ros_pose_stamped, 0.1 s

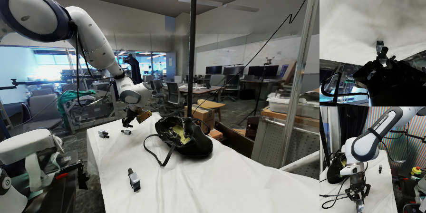R 500 271 79, -30 51 -81, -86 -51 0, 27. Camera 319 -472 435, 51 81 -30, 84 -54 -4
pose: {position: {x: 0.5004, y: 0.2712, z: 0.0790}, orientation: {x: -0.825, y: 0.472, z: 0.270, w: 0.153}}
gripper: {position: 0.0274}

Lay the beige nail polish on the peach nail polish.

pose: {position: {x: 0.5022, y: 0.2726, z: 0.0480}, orientation: {x: -0.832, y: 0.466, z: 0.265, w: 0.145}}
gripper: {position: 0.0000}
